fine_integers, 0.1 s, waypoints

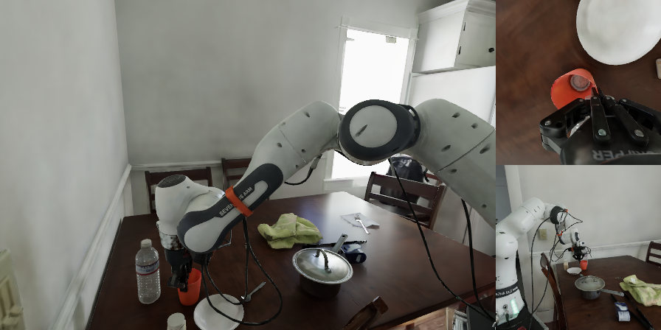R 699 191 73, 8 -14 -99, -50 85 -16, 4. Camera 179 566 581, 61 -77 -22, -78 -62 3
69938,19057,7319,-8062,29889,-2407,398

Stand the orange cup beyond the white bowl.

69841,19019,6883,-8065,29917,-2233,0
